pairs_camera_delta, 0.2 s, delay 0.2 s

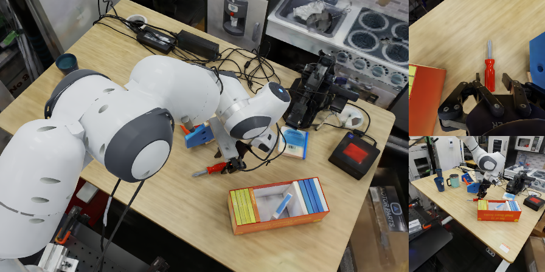R 52 88 1099, -40 57 72, -32 -82 48, 55. Camera 1032, 0 -50 -87

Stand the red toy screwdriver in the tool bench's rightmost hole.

position x=+0 y=+8 z=+15 rotation rx=+0.0 ry=+0.0 rz=-0.1 grip=-40
